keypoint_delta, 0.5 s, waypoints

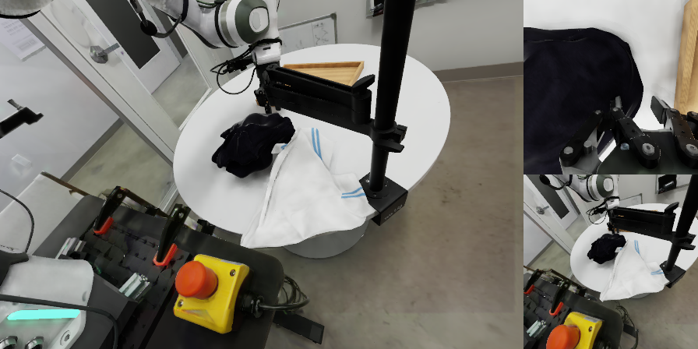R -103 431 622, -16 96 -21, 58 26 77, 44. Camera 451, -25 74 62, 95 32 0

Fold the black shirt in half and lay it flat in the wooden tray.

R499500501524510530477489468
